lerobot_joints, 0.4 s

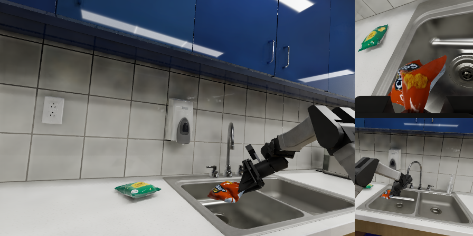R joints -25 126 102 -41 -53 -24, 476 -87 53, 57 62 -54, 38 -78 -50, 21. Camera -48 440 281, 91 -40 5, -40 -91 8
{"j1.pos": -25.4, "j2.pos": 126.4, "j3.pos": 101.6, "j4.pos": -40.5, "j5.pos": -53.4, "j6.pos": -24.0, "grip.pos": 29}

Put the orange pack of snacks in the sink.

{"j1.pos": -26.4, "j2.pos": 140.4, "j3.pos": 103.2, "j4.pos": -31.1, "j5.pos": -57.2, "j6.pos": -32.2, "grip.pos": 25}
